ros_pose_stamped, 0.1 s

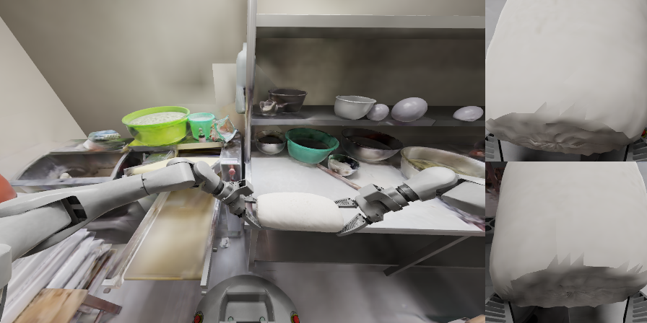R 394 -366 63, 8 66 -75, 99 -11 1, 118. L 422 -46 52, 5 -66 -75, -100 -5 -2, 120. Base. Camera 56 26 613, 81 0 -59, 0 -100 1
right_pose: {position: {x: 0.3935, y: -0.3655, z: 0.0630}, orientation: {x: -0.696, y: -0.625, z: -0.266, w: 0.232}}
right_gripper: {position: 0.1184}
left_pose: {position: {x: 0.4224, y: -0.0458, z: 0.0524}, orientation: {x: 0.677, y: -0.646, z: 0.261, w: 0.236}}
left_gripper: {position: 0.1200}
base: {forward: 0.0000, left: 0.0000, turn_left: 0.000}

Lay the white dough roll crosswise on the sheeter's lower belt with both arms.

right_pose: {position: {x: 0.3916, y: -0.3553, z: 0.0590}, orientation: {x: -0.696, y: -0.624, z: -0.267, w: 0.235}}
right_gripper: {position: 0.1159}
left_pose: {position: {x: 0.4200, y: -0.0356, z: 0.0517}, orientation: {x: 0.680, y: -0.645, z: 0.257, w: 0.235}}
left_gripper: {position: 0.1189}
base: {forward: 0.0004, left: 0.0000, turn_left: 0.000}
